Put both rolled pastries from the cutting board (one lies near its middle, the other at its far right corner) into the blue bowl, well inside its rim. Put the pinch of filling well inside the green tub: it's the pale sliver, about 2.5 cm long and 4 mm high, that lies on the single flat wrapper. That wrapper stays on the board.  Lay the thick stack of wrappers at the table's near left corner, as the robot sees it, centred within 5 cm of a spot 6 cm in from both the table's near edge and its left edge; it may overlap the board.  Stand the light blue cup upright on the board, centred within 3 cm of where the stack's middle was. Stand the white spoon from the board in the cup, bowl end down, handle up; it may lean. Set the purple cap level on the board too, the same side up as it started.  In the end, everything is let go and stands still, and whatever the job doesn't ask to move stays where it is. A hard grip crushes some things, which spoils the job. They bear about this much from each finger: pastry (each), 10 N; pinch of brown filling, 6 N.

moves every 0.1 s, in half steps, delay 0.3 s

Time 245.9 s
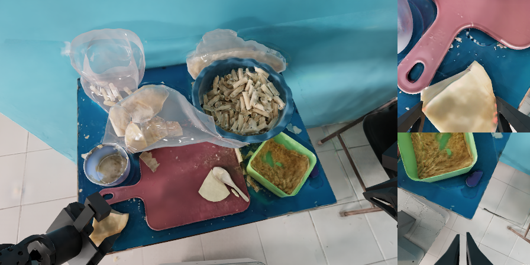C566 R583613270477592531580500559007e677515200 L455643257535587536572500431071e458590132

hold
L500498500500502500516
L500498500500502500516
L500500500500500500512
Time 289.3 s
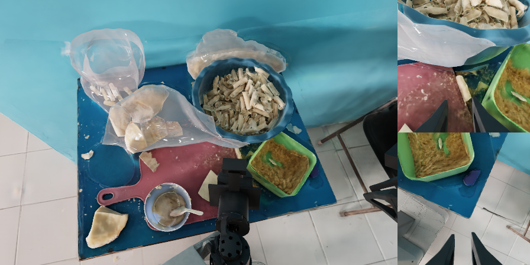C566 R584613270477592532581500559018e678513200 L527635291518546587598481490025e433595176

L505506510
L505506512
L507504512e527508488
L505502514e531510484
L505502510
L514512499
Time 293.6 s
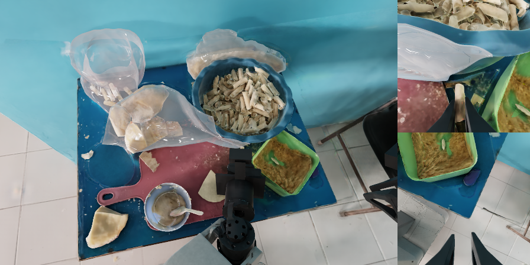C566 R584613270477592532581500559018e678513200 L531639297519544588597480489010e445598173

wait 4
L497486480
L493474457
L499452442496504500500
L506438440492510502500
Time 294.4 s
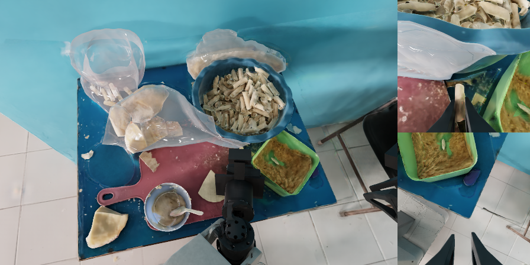C566 R584613270477592532581500559018e678513200 L530639297518545588597480490010e444598172

L514418459486520501500e481494475
L517408479480526503500e490498495
L512402507480528505500
L517400521482530507500
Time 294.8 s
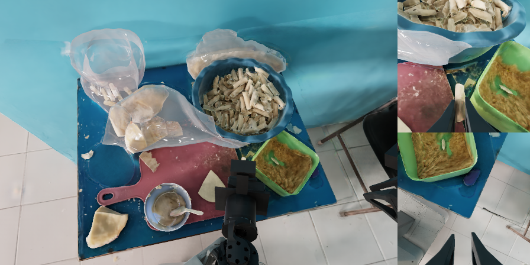C566 R584613270477592532581500559018e678513200 L531628285523551583597482484010e439597168

L499422554485526509500
L485444577487524509500
L486468563492518508500
L486482561491518510500e462478604
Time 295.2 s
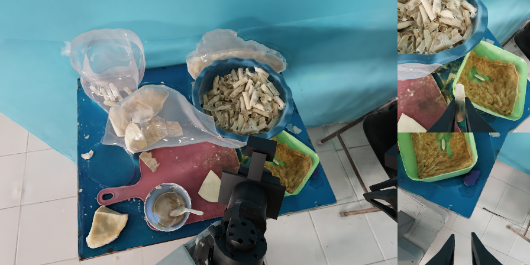C566 R584613270477592532581500559018e678513200 L532613287535565567593483468010e438596174

L484494563489524511500e447464621
L481502557489524513500e443458617
L459494588493522518500e431438642
L460490594491526519500e420414664
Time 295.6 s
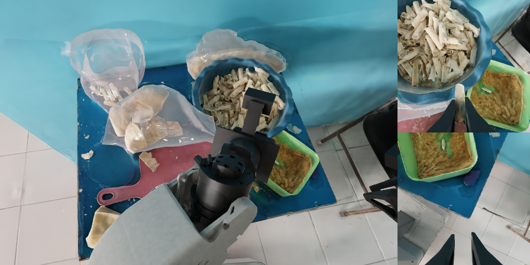C566 R584613270477592532581500559018e678513200 L532610295541572555588483456010e434594191

L471494576491524517500e421404656
L465502586489528521500e422384668
L456510602488534525500e423360684
L452506601490530525500e430356672
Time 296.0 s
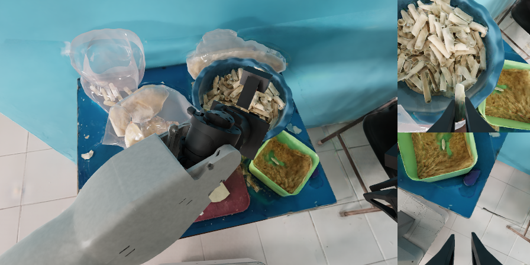C566 R584613270477592532581500559018e678513200 L528610305541578548584488447010e425586209

L450518603492532528500e442352669
L450526599492532528500e452352661
L448532597492530530500e463354650
L448532593494528528500e472360639
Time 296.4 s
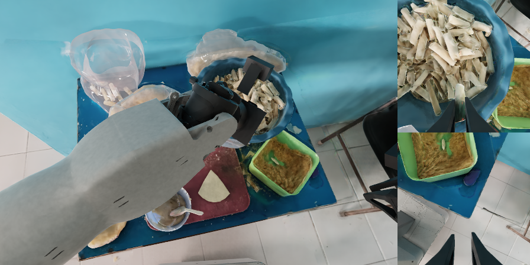C566 R584613270477592532581500559018e678513200 L527613311541582540578491438010e419576224

L451522581495522524500e475372621
L456520571497518520500e480384603
L460518562499514516500e485398585
L467514552501510512500e488412569
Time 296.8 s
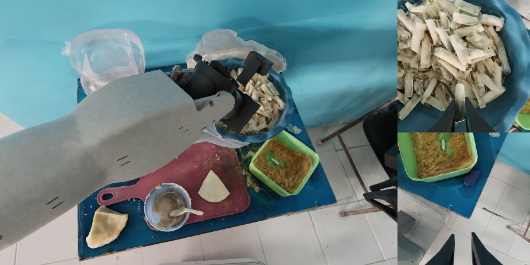C566 R584613270477592532581500559018e678513200 L525618317538587533571495430010e416565237

L476510541502506508500e493428556
L486504531502504504500e497444542
L495498524
L503496518504502500500
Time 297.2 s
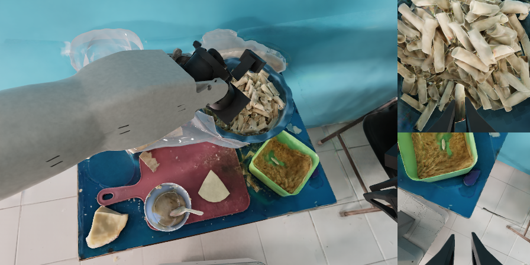C566 R584613270477592532581500559018e678513200 L521623322534590529567499425010e414553247

L504502504e503482514
L504504498e501484512
L504496502
L508486508
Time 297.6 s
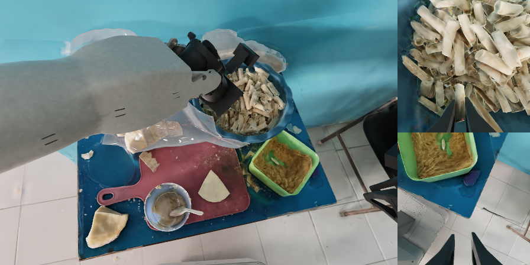C566 R584613270477592532581500559018e678513200 L519624325532590529566501425010e414548251

L508490506
L506498500
hold
hold
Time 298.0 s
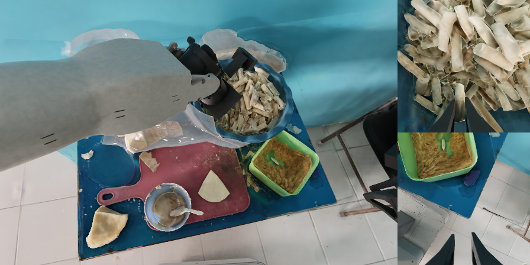C566 R584613270477592532581500559018e678513200 L519624325532590529566501425010e413546252

hold
hold
L500498500500500500512
L498498500500500500512
L498500500498500500508
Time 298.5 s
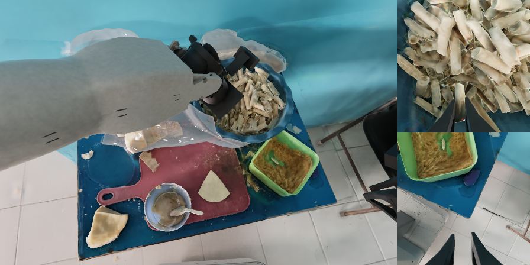C566 R584613270477592532581500559018e678513200 L519624325533590529566501425010e414546252

Le500490506
Le500490506
L500496502
L500496502
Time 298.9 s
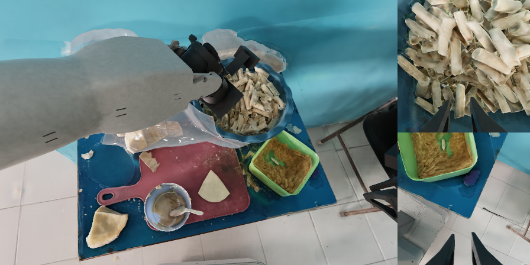C566 R584613270477592532581500559018e678513200 L519624325533590529566500425021e414546252

L500500500
hold
hold
hold
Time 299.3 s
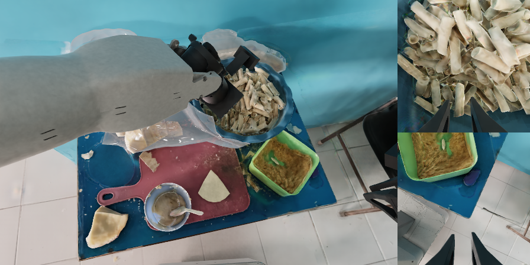C566 R584613270477592532581500559018e678513200 L519623325533590529566500425022e414545253

R500508506504492502540 L498476496
R499516512508486506540 L494450494
R505524516508482506526 L479438483502498500500
R509526519510480507507 L459438480504492500500
R505522518510484507500 L449456475500492502500e449460485
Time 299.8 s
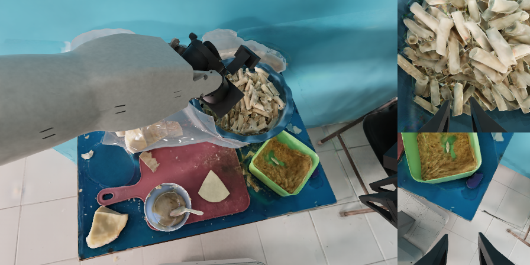C566 R582613270474591532578500562042e678513200 L520621324533590528565499424022e413544253

R503522516508484506500 L444482465498490502500e447462481
R501522516506482508500 L440492460500488504500
R503524520508482508500 L438486464502486500500
R505516514506490504500 L454502469498492500500
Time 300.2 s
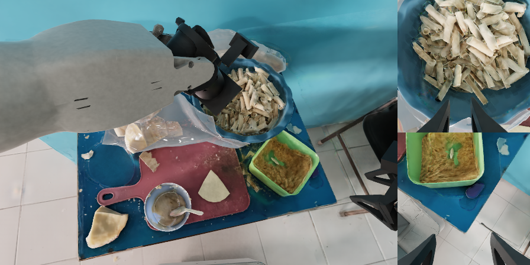C566 R583618274463587534568500574058e677514200 L513612318531591529569500428022e404539249

R503516512504490504500 L452510463496492502500
R499518514506484508500 L444508459498488502500e458488461
R501524520508480508500 L443502446498488500500e451486453
R505518514504490504500 L454504465498492502500
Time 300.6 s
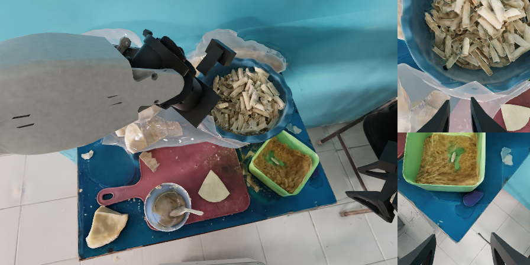C566 R583621277455583533560500580058e677516202 L502609313527591532574502433022e395536242

R503516514504490506500 L450502471498490502500
R497516514505484510500 L444502465498488502500
R501524518508480508500e492526508 L443502448498488500500
R505518514504488504500e494520502 L452504465498490502500
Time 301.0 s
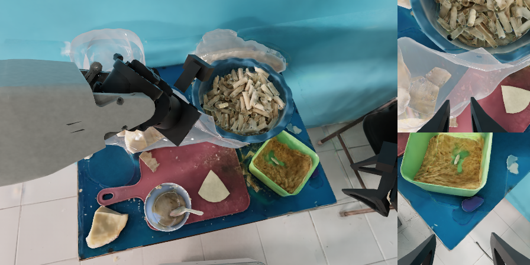C566 R582624279447579530550500586058e676518203 L493610306524591533579502439022e388534235

R504522508502486508500 L450504467498490502500
R502528506501484510500 L444502461498490502500
R501530512504482508500 L443502446498488500500
R501516514504488506500 L452506463498490500500
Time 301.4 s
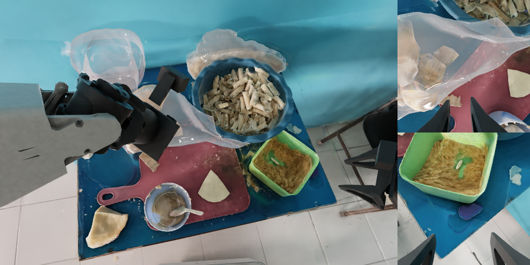C566 R582627282439575526540500592058e675521205 L484609299521591534583501444022e381532226

R499514516504488508500 L450508463498494502500
R501516518503484510500 L446504459
R503522522504484508500 L441500450498496500500e464486426
R501514518504490506500 L452504463498494500500e475494442
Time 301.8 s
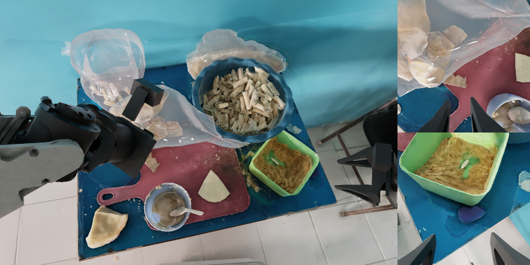C566 R582631283432570520530501596058e673525208 L475610291519592535586501449022e375529217

R499510514504492504500 L448508461
R497508510502490506500 L445510449
R499512512502490506500 L441500448
R501508512502494504500 L450502465
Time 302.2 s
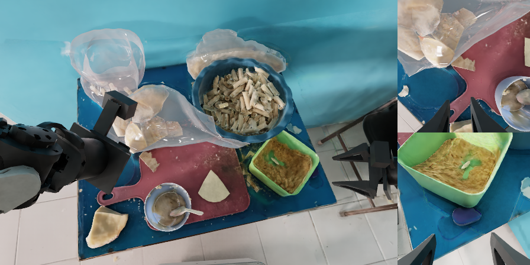C566 R582635286427567516522500598058e671528210 L467609285519592535587501451022e370526208

R500502506 L452504465
L454502465
R502498502 L456502461
R502498504 L452504465
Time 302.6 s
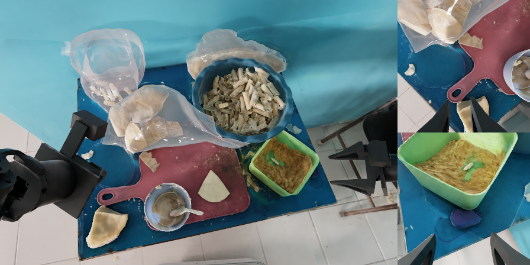C566 R582637288424564512516500599058e670530212 L456609277518592535587501451022e365520196

R502500502 L469502478
R502498502 L477500483
L483502481
L483502481
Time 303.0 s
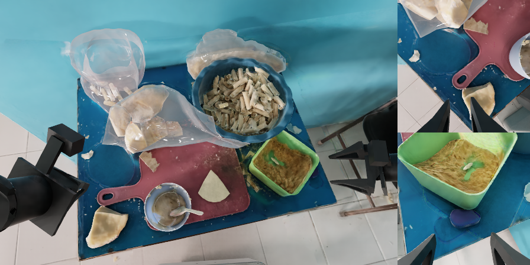C566 R582636288424564512516500599058e670530213 L449609271518592535587501451022e363516189

L481502485
L485502487
L487502485
L487502483
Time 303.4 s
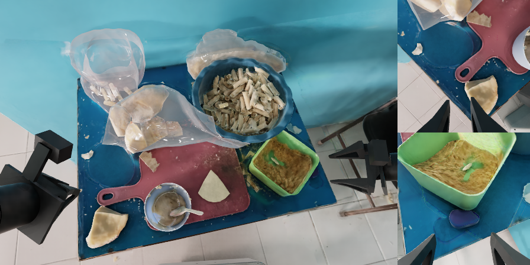C566 R582636288424564512516500599058e670530213 L447609269519592535587501451022e362513185

L487502487
L492502492
L498502494
L500502496
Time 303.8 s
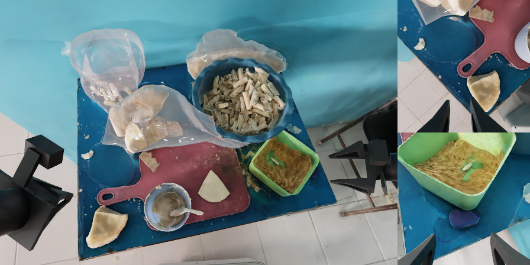C566 R582636288424564512516500599058e670530213 L444609267519592535587501451022e362512183

hold
L500502496
hold
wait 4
R488512503500498500500
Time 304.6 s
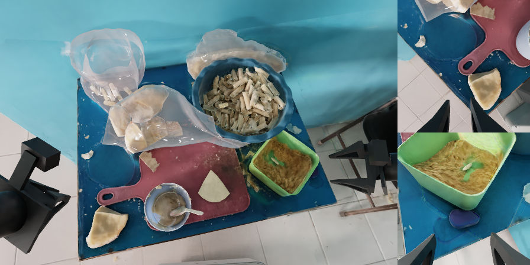C566 R582636288424564512516500599058e669531213 L444610266519592535587501451022e362511182

R478522505500496500500
R470524504500494500500
R472518502
R480514503
R488514501
R490514501
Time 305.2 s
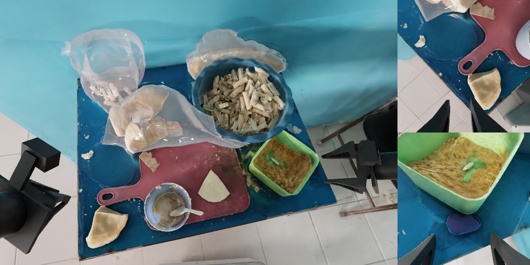C566 R578640288424564510513500599058e668534215 L444610266519592535587501451022e362511182

R488514499
R488512499
R486512501500498500500
R492510502
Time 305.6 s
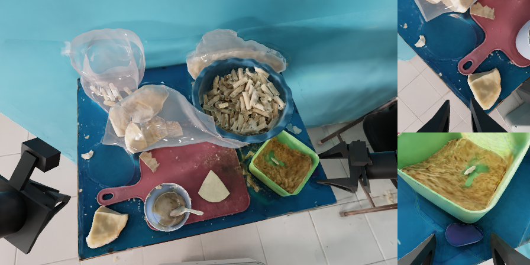C566 R576642289424564510512500599058e666536217 L444610266519592535587501451022e362511182

R496506500
hold
hold
hold
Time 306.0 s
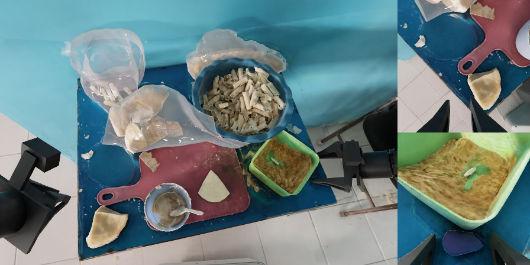C566 R574643289424564509512500599058e665537218 L444610266519592535587501451022e362511182

R500502500500500500477
R500502500500500500477
R500502500500500500488
R498500498500500500495
R500500498500500500495
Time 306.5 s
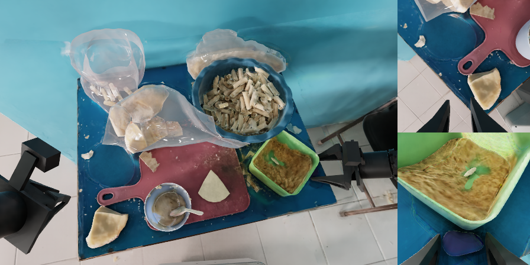C566 R574643290424564509512500599044e665537218 L444610266519592535587501451022e362511182

R500500498500500500495
R500502500500500500505
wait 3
R512476497
R524452495500502500500
R523414485500508500500
R527394478500514498500
R499384476502514500500
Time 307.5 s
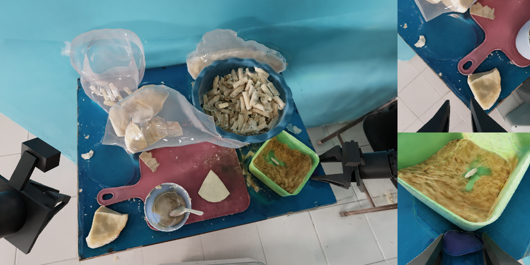C566 R573641287423563508511500599040e667534216 L444610266519592535587501451022e362511182

R473390476502514500500
R449430481500512500500
R429462486500508502500
R422480493500506502500
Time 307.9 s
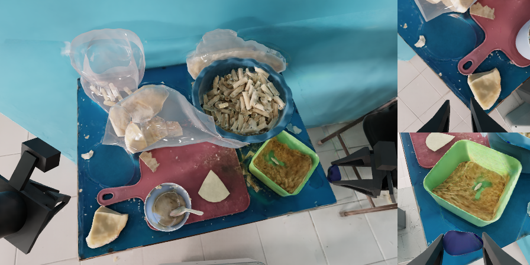C566 R576622282426565515521501598040e673524209 L444610266519592535587501451022e362511182

R446486497
R444488497500504502500e490530507
R436492500500508502500e483538511
R420500493500510502500
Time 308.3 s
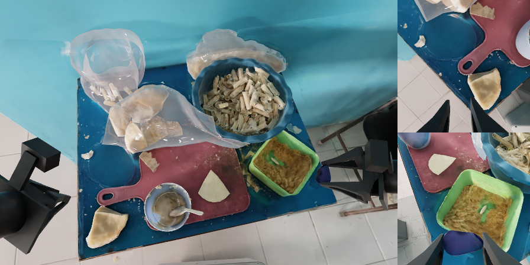C566 R562616279426565518525501597040e673524209 L444610266519592535587501451022e362511182

R435506478496504502500
R433498482496502504500
R434496498500506502500
R428498500500508500500
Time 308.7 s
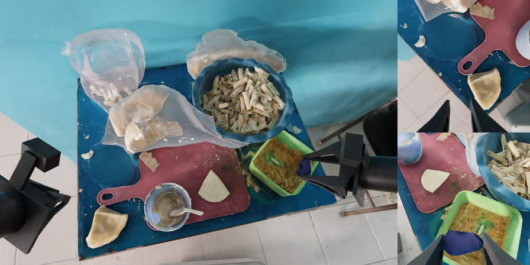C566 R550615280427564523530500595040e670530212 L444610266519592535587501451022e362511182

R442494497
R434492492498500504500
R434498498500504502500
R426498498e461558518
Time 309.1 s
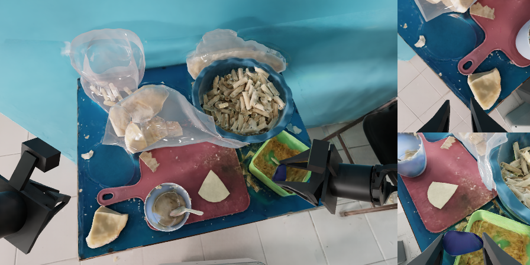C566 R539616279429565526534499594040e666538216 L444610266519592535587501451022e362511182

R440496494498502504500e469546508
R440508492
R436520494
R430520506
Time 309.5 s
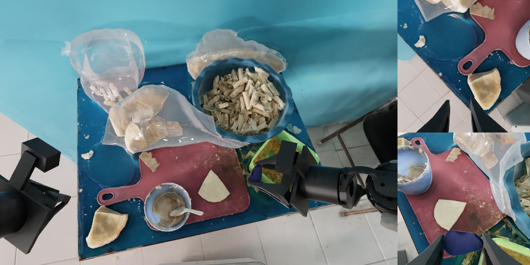C566 R527615279428564528537500593040e659546220 L444610266519592535587501451022e362511182

R444508503
R450520503
R453538511
R451552519
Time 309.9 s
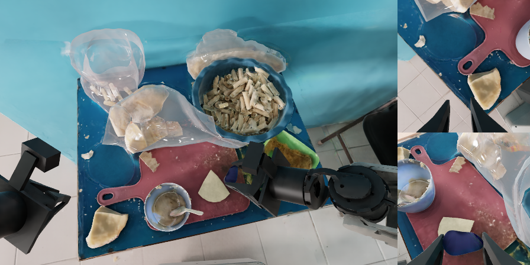C566 R517619279429564528537500593040e653554223 L444610266519592535587501451022e362511182

R457530509
R459530508e462538502
R465538514e460538500
R473550514
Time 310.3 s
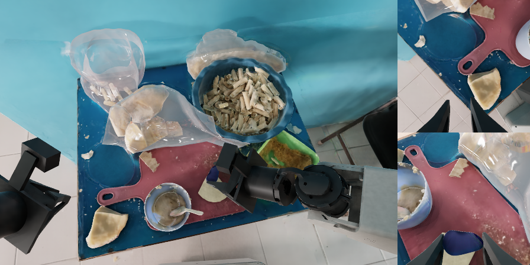C566 R507627281429565528537501593040e644561226 L444610266519592535587501451022e362511182

R473536510
R476518507
R484516505
R494518506
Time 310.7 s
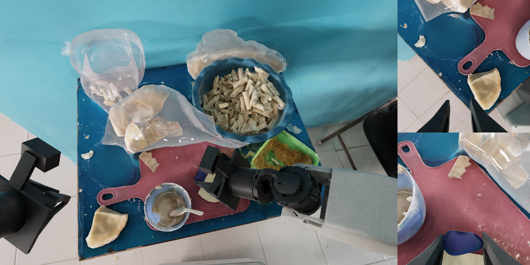C566 R503636283430565528538500593040e638567227 L444610266519592535587501451022e362511182

R498520506
R498516506
R494512504
R492512502
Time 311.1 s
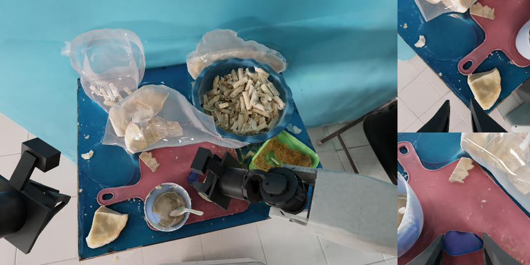C566 R501638284429565529538500593040e634570228 L444610266519592535587501451022e362511182

R494512502
R498512502
R498506500
hold
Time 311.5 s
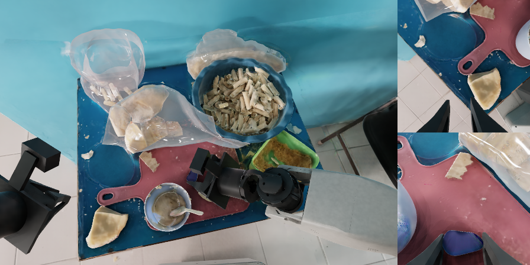C566 R500641285429564529538500593040e633570228 L444610266519592535587501451022e362511182

hold
hold
R500500500500500500519
R502498502500500500519
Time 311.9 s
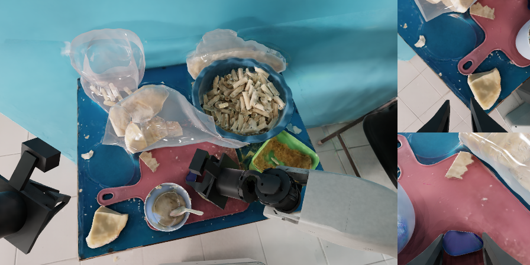C566 R499642285429564529538500593040e632571228 L444610266519592535587501451022e362511182

R500498500500500500513
hold
hold
hold
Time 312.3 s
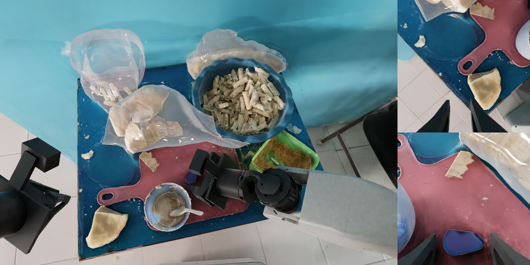C566 R499642285429564529537500593058e632571228 L444610266519592535587501451022e362511182

R510476499
R518454495
R529424490
R543410493
R542416499
